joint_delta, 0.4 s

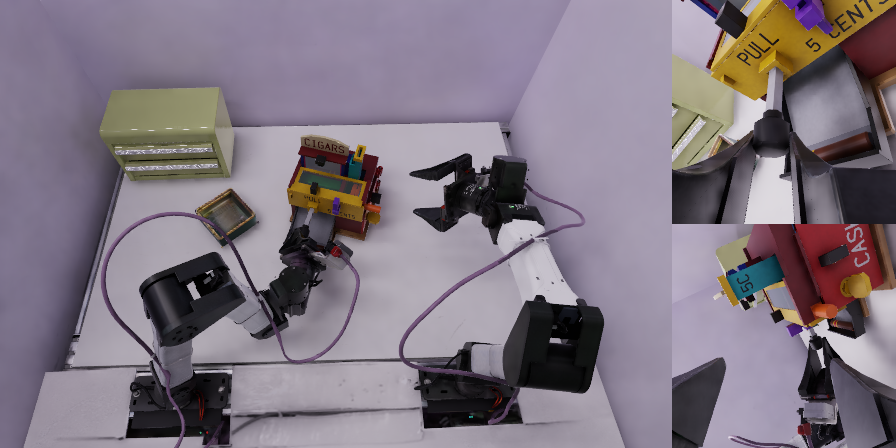R joints -8 76 55 -18 -41 72, 353 -212 224, 66 58 -48, -48 -17 -86, 87. L joints -59 109 31 73 -45 43, 321 44 107, 97 -23 -6, -20 -67 -71, 27. Camera -156 -6 958, 51 -3 -86, -4 -100 1

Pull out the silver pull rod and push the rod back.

L485493494487474492473
